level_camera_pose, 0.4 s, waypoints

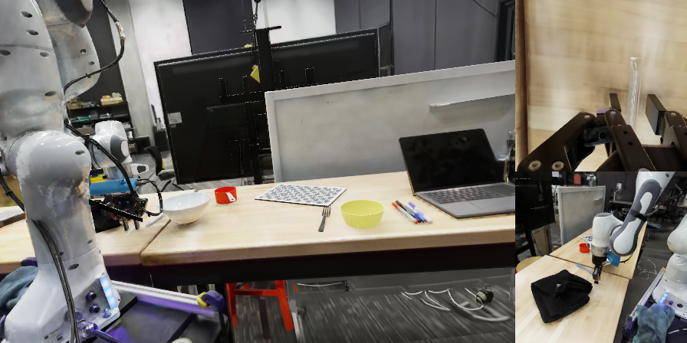R -468 352 933, -1 100 1, -100 -1 -4, 32. Camera 367, -3 23 97, 99 12 0
R383588483499600501400499496032

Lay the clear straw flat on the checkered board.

R383588483499600501400499496000
